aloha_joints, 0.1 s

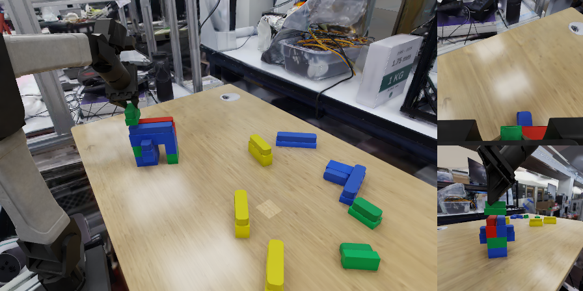R joints 53 90 79 -33 -11 -11, 229 348 186, 27 69 -68, 93 -35 1, 22. Camera 161 -406 514, 34 76 -55, 90 -43 -5
[0.929, 1.566, 1.374, -0.570, -0.198, -0.198, 0.30]

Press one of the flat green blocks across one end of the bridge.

[0.938, 1.579, 1.372, -0.571, -0.178, -0.194, 0.00]
